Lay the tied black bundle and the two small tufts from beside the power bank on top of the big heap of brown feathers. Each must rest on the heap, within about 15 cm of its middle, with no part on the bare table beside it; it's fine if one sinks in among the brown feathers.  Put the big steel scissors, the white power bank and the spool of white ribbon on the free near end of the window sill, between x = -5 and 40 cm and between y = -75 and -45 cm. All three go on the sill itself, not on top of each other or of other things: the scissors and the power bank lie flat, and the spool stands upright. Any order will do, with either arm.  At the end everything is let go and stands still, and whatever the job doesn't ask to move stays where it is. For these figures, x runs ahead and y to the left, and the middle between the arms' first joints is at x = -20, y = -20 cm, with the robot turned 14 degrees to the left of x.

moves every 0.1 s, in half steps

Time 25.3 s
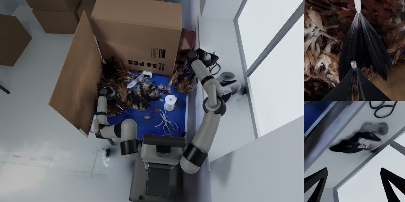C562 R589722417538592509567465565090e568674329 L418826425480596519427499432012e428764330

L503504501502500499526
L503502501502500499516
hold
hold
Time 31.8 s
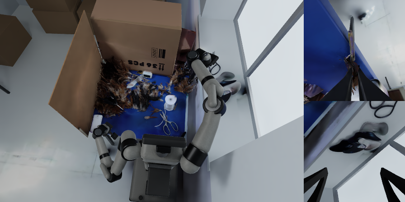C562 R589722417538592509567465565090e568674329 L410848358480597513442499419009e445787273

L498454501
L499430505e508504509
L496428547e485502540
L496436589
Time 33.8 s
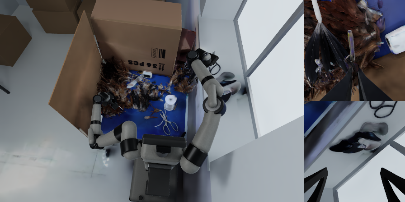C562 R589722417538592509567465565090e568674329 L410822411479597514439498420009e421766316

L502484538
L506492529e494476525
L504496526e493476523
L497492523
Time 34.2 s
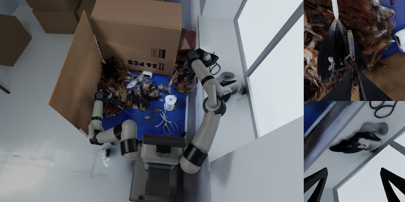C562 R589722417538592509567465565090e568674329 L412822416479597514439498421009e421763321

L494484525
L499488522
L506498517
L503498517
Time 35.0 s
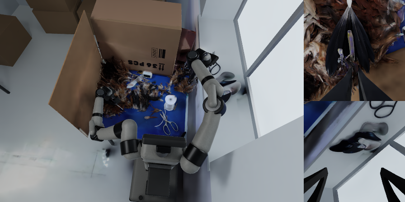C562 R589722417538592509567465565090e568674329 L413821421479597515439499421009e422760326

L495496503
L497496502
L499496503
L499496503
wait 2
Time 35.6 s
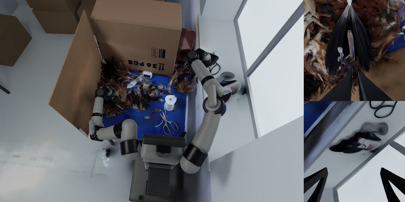C562 R589722417538592509567465565090e568674329 L413820421479597515439499421009e422760326

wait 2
L500518500501502502500
L498536501
L498540497
L505532497
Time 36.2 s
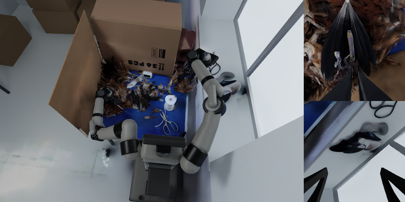C562 R589722417538592509567465565090e568674329 L412825421478596516439499421009e423761327

L503516498500502500524
L501506497501502502524
L502502499501500502515
L503504498
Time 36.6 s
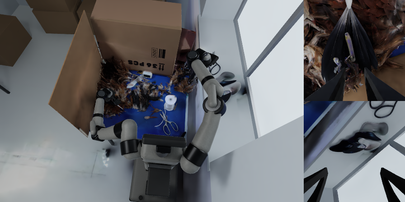C562 R589722417538592509567465565090e568674329 L412826421479596517439500421032e423761327

hold
hold
hold
L503474493
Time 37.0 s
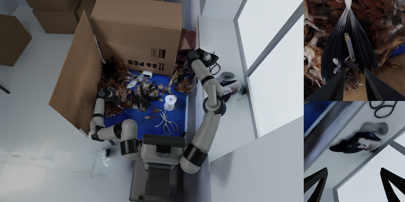C562 R589722417538592509567465565090e568674329 L413826421478596517439500421032e422761325

L507446489500502500500
L494454464503514501540
L480474440504524502540
L481506434497520502538
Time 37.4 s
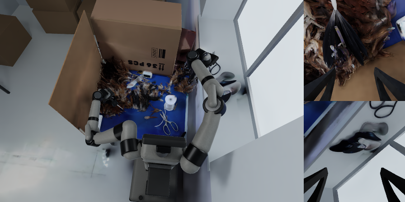C562 R589722417538592509567465565090e568674329 L410816415478595522432501427071e416759317

L487524433496522500519
L489518436502528499508
L482516440501522502500
L486524438499524503500
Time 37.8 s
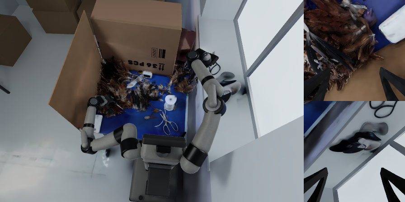C562 R589722417538592509567465565090e568674329 L408819404482595527420503439084e413759306

L485526434500530504500
L484522447498520504500
L487528447498522504500
L478526445502530508500
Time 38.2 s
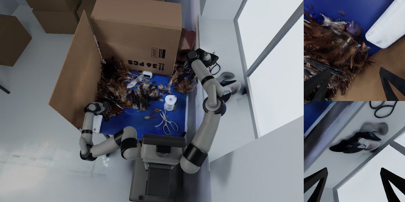C562 R589722417538592509567465565090e568674329 L403822393483593532411500455084e413761297

L481520458500518507500
L491530454499520505500
L482526455504530510500
L469538442501530513500
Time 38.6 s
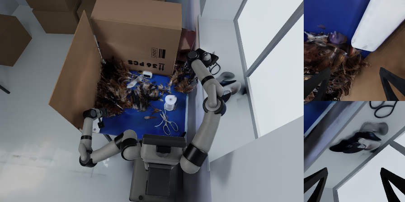C562 R589722417538592509567465565090e568674329 L398827385483591537404494471084e413761289

L478542445500528512500
L487526468502518508500
L488518477504516507500e510512475
L488514484504516507500e513516476
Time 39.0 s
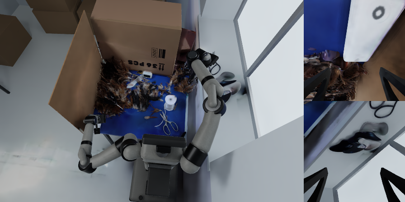C562 R589722417538592509567465565090e568674329 L394831378481589541402486486084e414760282

L487516482505512504500
L494518483504510502500
L493516481500508504500
L491508489502506503500e512512488
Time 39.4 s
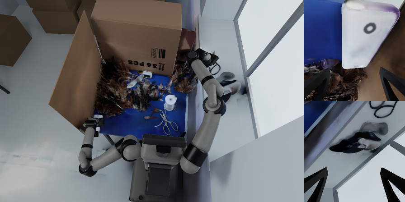C562 R589722417538592509567465565090e568674329 L393835375482588545402483492084e415761278

L491506494502506503500e510514489
L495510491503504501500
L495512489503506501500
L493512485501506502500
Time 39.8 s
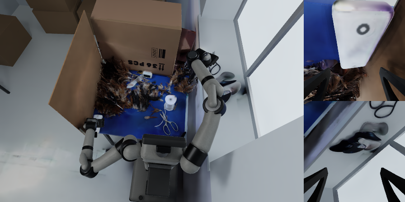C562 R589722417538592509567465565090e568674329 L392836374482586548402482497084e416762277

L494510490
L493502497
L496498500
L496500500
L496498500
L496498500
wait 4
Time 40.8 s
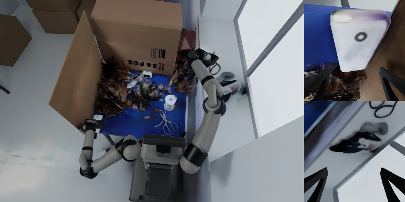C562 R589722417538592509567465565090e568674329 L391837373482586547402482497084e416762276

L490518504
L484534508501496502500
L492544502
L497540502
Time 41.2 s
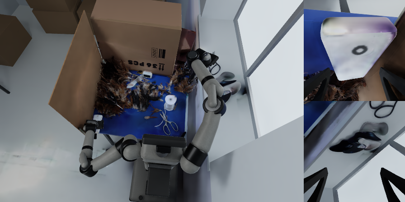C562 R589722417538592509567465565090e568674329 L389843373482586548402482496084e415762279

L501528502501502497500
L504520500500504493500
L514514496501508486500
L520512490501512478500e487482510
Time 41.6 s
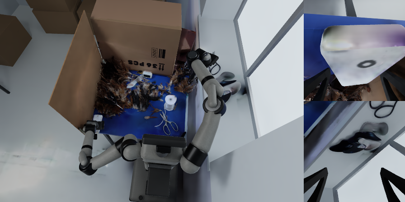C562 R589722417538592509567465565090e568674329 L391846374491586550401489500084e414762281

L520508490501512478500e487480510
L517510490500510484500
L511510491499504491460
L505510490497500495460
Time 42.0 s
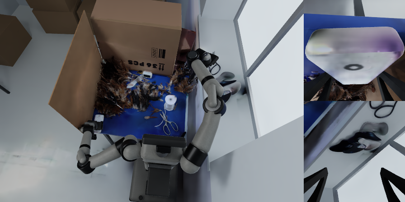C562 R589722417538592509567465565090e568674329 L392846374500586551400497506071e413759282

L511508491498500497460
L509508492498500497460
L509508492498500497460
L509502492
L509492492
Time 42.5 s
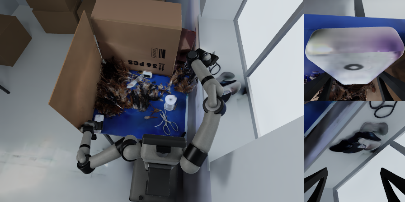C562 R589722417538592509567465565090e568674329 L393846373501586551400497506071e413759282

L512468493
L516446500
L533416524
L551398541
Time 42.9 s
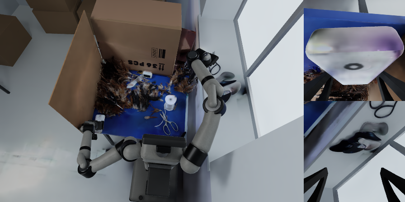C562 R589722417538592509567465565090e568674329 L398836372503588548400500506071e414760277

L552408546
L537426541
L516458523
L502476515e507510503
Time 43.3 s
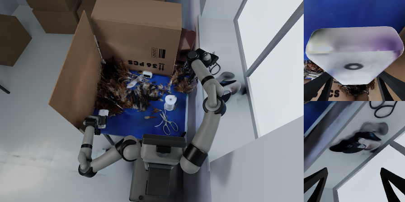C562 R589722417538592509567465565090e568674329 L405825377503587549400500506071e415760277

L493486511e505510501
L498488513
L500488512
L500486512
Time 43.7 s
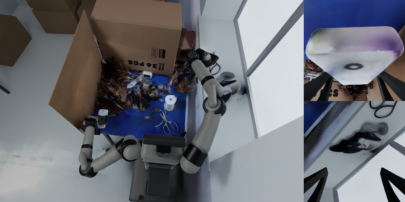C562 R589722417538592509567465565090e568674329 L405825377503587549400500506071e416761277

L499488510
L498490508
L498496504
hold
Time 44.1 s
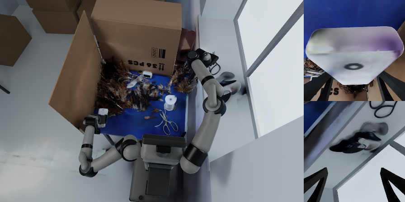C562 R589722417538592509567465565090e568674329 L405824378502587550400499506071e416761277

hold
L524490513500502500490
L551482525500506500490
L550484524501506497490
L548486525499506498490
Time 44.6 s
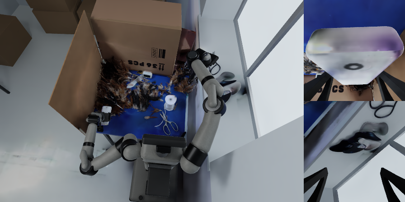C562 R589722417538592509567465565090e568674329 L412821382503586550400499509071e416762280

L552488524498506501490
L571480532501510497490
L545484524502506499490
L541484524500506500490e503512524
